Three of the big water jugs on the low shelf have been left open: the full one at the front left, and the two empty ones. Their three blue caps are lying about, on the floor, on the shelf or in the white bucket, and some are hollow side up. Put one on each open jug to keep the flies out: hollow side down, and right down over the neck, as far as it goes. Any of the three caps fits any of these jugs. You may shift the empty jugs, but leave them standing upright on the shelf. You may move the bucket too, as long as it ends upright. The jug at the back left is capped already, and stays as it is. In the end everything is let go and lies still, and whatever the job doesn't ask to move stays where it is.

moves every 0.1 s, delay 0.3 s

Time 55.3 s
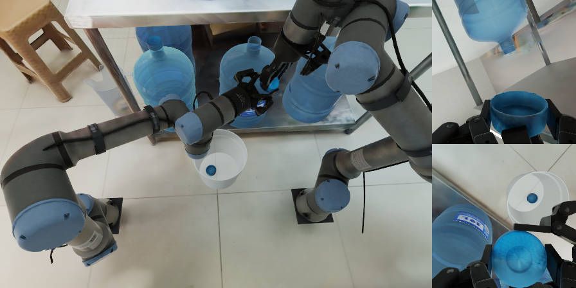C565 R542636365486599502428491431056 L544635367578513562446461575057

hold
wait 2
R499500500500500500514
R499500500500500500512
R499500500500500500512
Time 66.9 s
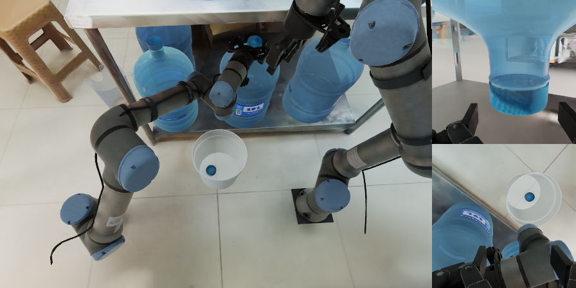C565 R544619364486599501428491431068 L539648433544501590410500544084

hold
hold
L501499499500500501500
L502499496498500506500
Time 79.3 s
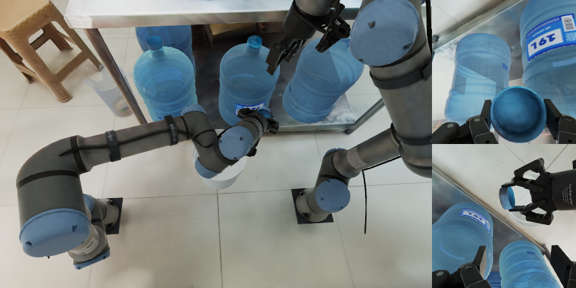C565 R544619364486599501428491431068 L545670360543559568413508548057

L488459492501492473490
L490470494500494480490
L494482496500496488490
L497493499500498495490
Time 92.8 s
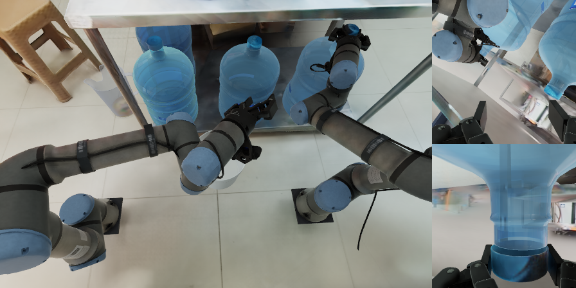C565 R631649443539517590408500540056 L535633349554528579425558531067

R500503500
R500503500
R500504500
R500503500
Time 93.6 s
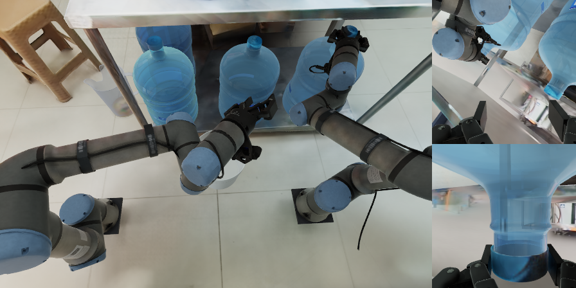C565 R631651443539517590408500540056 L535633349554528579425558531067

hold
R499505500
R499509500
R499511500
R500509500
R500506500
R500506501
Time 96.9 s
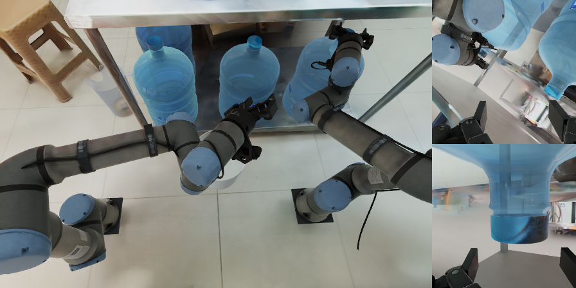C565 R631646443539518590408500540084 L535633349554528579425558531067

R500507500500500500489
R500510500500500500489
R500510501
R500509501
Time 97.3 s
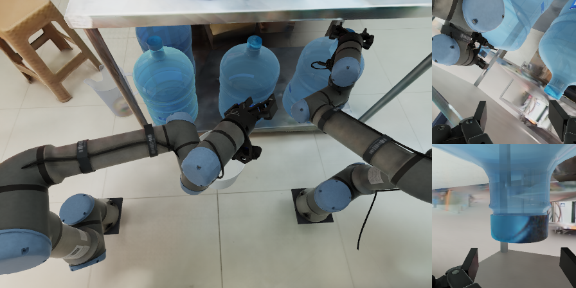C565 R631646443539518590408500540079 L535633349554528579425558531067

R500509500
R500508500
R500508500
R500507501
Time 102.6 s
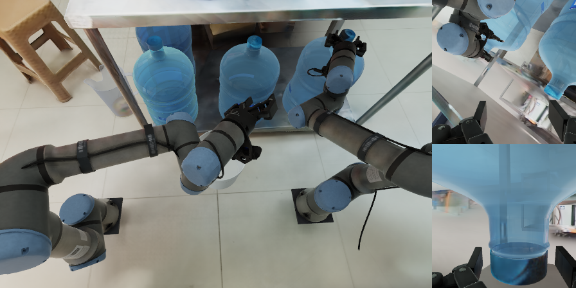C565 R631655443539518590408500540077 L535633349554528579425558531067

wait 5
R500494500500500500506
R500488500500500500506
R500484500500500500506
R500484500
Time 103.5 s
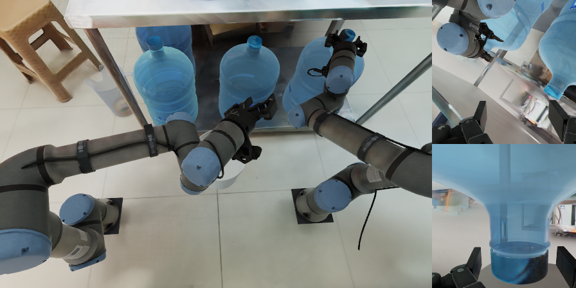C565 R631655443539518590408500540078 L535633349554528579425558531067

R500484500
R500483500
R500489500
R500495500
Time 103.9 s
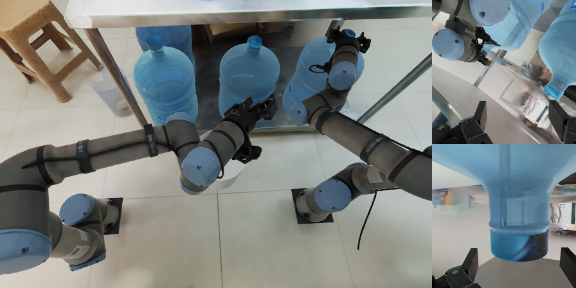C565 R631649443539517590408500540084 L535633349554528579425558531067

hold
hold
hold
R499497492500498500500
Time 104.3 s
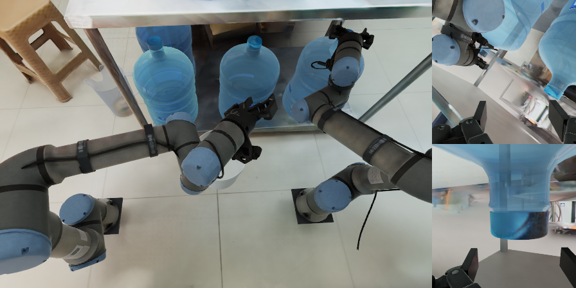C565 R631646443539517590408500540084 L535633349554528579425558531067

R495490474500494500500
R492485451500489500500
R492486438500485500500
R495492440500485500500
R498498458500489500500
R499501480500495500500
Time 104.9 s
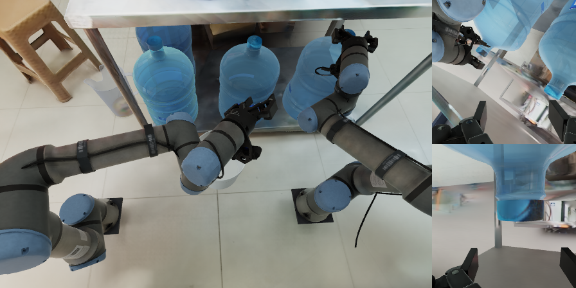C565 R629642432531518593405500532084 L535633349554528579425558531067

R500501495
hold
hold
hold
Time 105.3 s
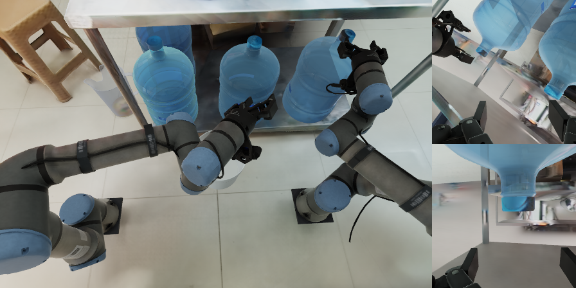C565 R627641419520517596402500520084 L535633349554528579425558531067

hold
hold
hold
hold
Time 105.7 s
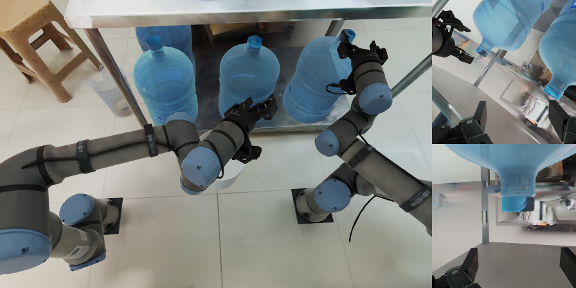C565 R627641419520517596402500520084 L535633349554528579425558531067

hold
hold
hold
hold
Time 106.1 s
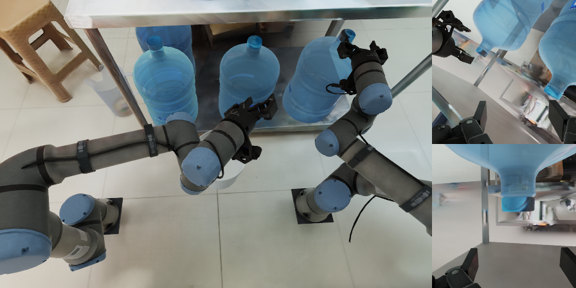C565 R627641419520517596402500520084 L535633349554528579425558531067

hold
hold
hold
hold
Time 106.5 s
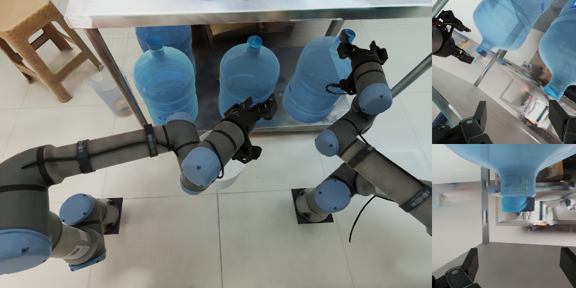C565 R627641419520517596402500520084 L535633349554528579425558531067

done
